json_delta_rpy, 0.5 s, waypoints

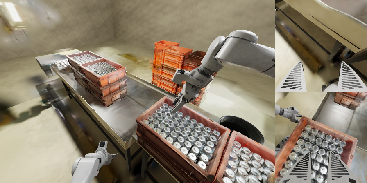R 499 -173 374, 14 28 -95, 94 -35 4, 56. L 441 242 -48, 50 2 -86, 0 -100 -3, 119. Base. Camera 57 27 799, 81 0 -59, 0 -100 0

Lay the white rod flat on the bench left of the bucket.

{"right": {"position": {"x": 20.6, "y": -191.3, "z": -32.7}, "rotation": {"roll": -3.7, "pitch": 9.3, "yaw": -32.5}}, "left": {"position": {"x": -0.3, "y": 0.0, "z": -0.2}}}
